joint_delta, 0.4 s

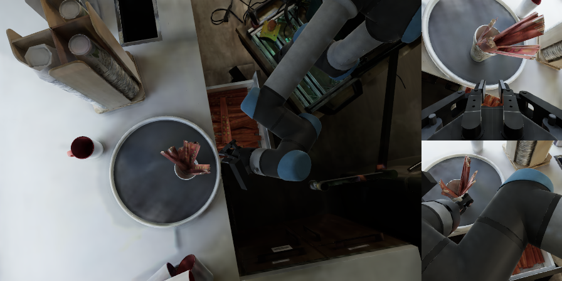R joints -162 -82 99 -123 -122 15, 557 183 228, 39 -43 -82, -12 -90 41, 22. Camera 620 182 1095, -6 -8 -99, -81 59 0

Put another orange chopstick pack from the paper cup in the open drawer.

R516529449383448773506
